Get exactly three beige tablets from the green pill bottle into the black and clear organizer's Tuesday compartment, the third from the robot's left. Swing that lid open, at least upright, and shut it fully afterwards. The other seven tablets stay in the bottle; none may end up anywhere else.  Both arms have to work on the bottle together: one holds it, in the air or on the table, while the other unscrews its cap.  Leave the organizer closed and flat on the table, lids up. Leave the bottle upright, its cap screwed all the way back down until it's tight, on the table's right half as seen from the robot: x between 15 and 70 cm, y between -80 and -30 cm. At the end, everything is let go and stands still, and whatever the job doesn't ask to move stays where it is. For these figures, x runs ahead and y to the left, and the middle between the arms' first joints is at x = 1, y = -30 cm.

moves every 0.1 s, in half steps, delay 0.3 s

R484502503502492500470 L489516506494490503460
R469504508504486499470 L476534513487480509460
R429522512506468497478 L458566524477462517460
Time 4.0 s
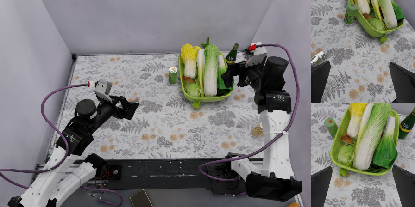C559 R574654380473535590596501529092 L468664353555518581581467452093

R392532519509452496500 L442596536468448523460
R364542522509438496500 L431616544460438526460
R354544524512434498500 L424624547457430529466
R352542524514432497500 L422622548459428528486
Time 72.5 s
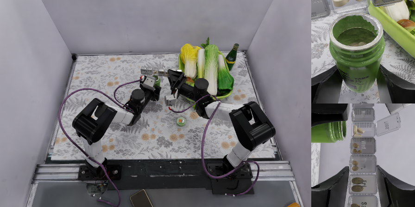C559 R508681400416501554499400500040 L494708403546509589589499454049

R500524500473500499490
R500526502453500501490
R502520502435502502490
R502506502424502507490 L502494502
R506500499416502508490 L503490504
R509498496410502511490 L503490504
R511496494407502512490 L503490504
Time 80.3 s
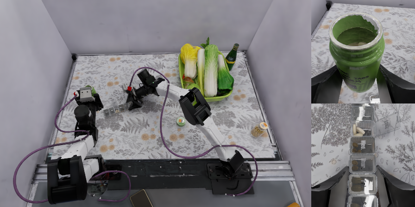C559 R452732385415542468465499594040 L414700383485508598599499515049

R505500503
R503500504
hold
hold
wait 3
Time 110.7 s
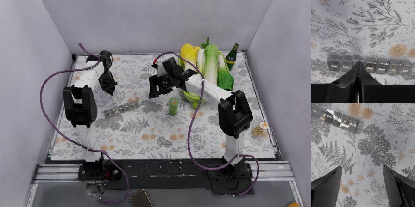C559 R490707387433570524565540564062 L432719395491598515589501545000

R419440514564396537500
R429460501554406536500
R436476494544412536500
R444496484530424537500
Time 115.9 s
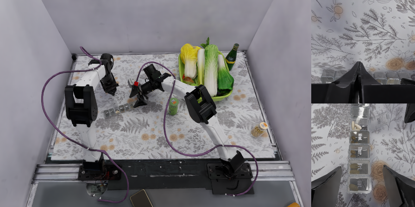C559 R459725388414539468463497593062 L433725399492597521590498543000

R498552492490500492500 L494538471488500502500
R499532496495500495460 L497526466488500500500
R498506500498500498460 L502512467492500500500
R498492502500502500460 L505498464494500499500
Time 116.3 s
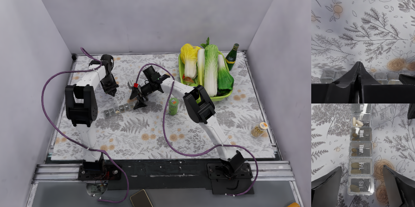C559 R459730387415540466463500593062 L433727398492598520590499543000

R500492502500502500461 L507488462
R500492502500500500461 L509474464
R500492502502500500461 L511468463
R500492502 L514472457
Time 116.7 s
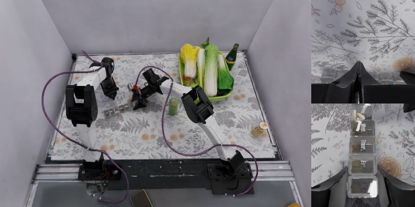C559 R459733386415541466463502593040 L433730395492598516590501543000

R500494502 L517482452
R498494502 L520492443496498501500
R498494502 L519498439
R498494502 L519504439
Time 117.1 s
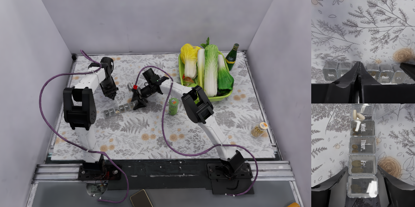C559 R459733386415541466464503593040 L433726392492598518591499542000

R498494502 L517508450
R498496502 L513516463502496500500
R498496500 L511522471
R498496500 L508526478
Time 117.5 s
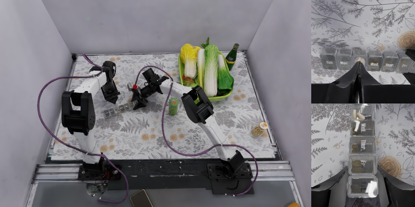C559 R459733386416542466464503593040 L436725384492598516591500541000

R498496500 L507528482
L505524483
L505520485
L504512487502496502500
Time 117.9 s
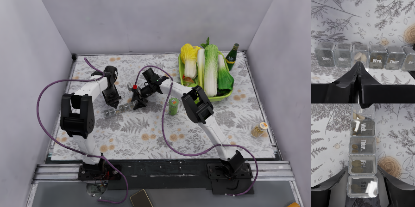C559 R459733386416542466464503593040 L438729380493598516591500542000

L503514485
R500496500 L503514485
L501514485
L501514485
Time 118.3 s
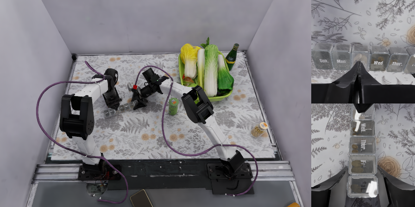C559 R459733387416542466464502593040 L438731379493598517591499542000

L501514485
L501514485
L503514485
L501514485
L501514485494500501500
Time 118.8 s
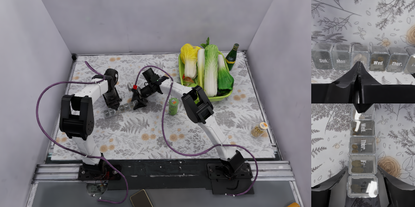C559 R459733387416542466464502593040 L438731379493598518591499542000

L501514485492500500500
L501514485492500500500
L501514485492500500500
L501514485492500500500
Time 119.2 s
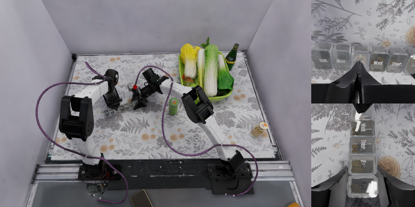C559 R459733387416542466464502593040 L438731379492598520590499543000

L501512485492500500500
R500498498498500500531 L501504482490500500500
R500498498498500500531 L500494478488500502500
R504490497496500501530 L502470479499502504500
R509486492493500497500 L502446487512502508500
R517462491491500498500 L504422481538506515540
R523440492491498498500 L504402481566510524540
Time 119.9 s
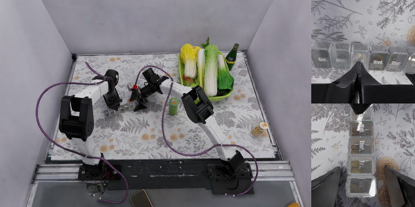C559 R458733387415541466463501593068 L439731378491598519590500544000

R543404502491498504500 L505396471583512529540
R558376513492498512500 L505398475590512532532
R563380529495502515500 L501414484581508527528
R562394537499504515500 L496430489568504526516
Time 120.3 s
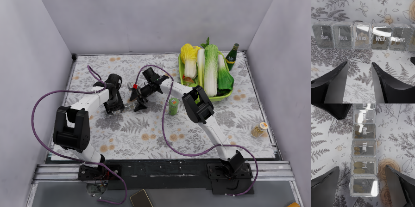C559 R459730385416540464462503593070 L441725370487594531593501538040

R541434525500502508500 L492446500550500519500
R522468506 L491458506537498513500
R509486494 L489464514526494507500
R509494494 L489468518519494504500
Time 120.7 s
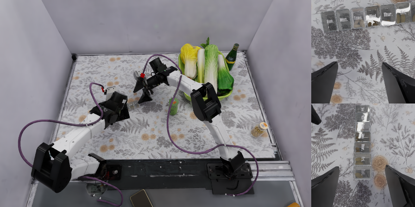C559 R466714390412534466464501593070 L444716361483576562597500526070

R507492495 L492470520515494503500
R507492497 L494472520515494501500
R506492497 L494472520513494502500
R504496497 L496474519513494502500
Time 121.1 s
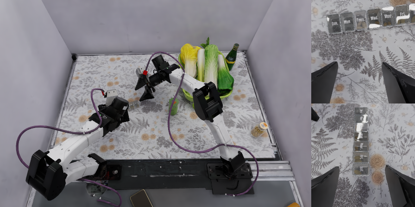C559 R468712391412533466464501593070 L444715360481570568597502525070

L497474517510496500500
L499478515510498498500
L500480512508498498500
L504484509
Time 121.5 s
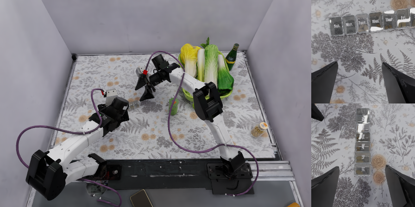C559 R468711390412533465463502593070 L443714361479569570596503527070

L503488506
L503492504
L503494504
hold
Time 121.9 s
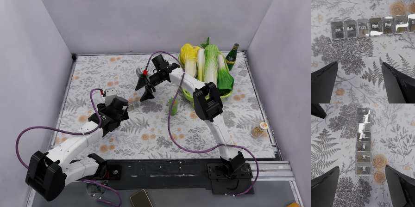C559 R469711390413533464463502593070 L442712362478566572596502528070

hold
hold
hold
hold
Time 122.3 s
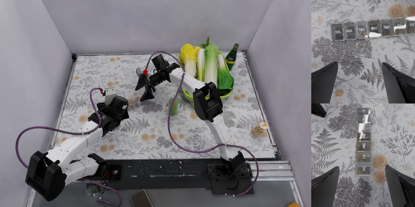C559 R469711390413533464463502593070 L443711363478565572596501528070

hold
hold
hold
hold
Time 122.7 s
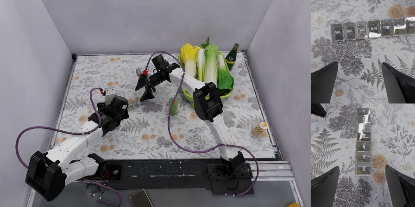C559 R469711390413533464463502593070 L443711363478565572596501528070

hold
hold
hold
hold
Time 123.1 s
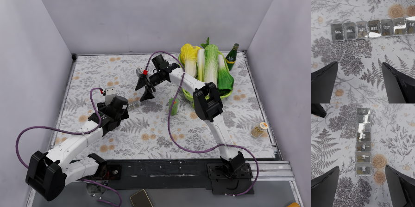C559 R468711390412533465463502593070 L443711363478566572596501528070

hold
hold
hold
hold
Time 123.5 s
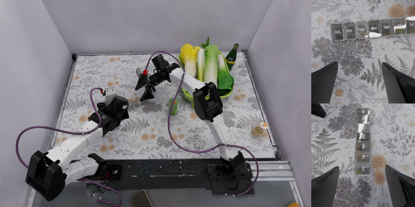C559 R468711390412533465463502593070 L443711363478566572596501528070

done
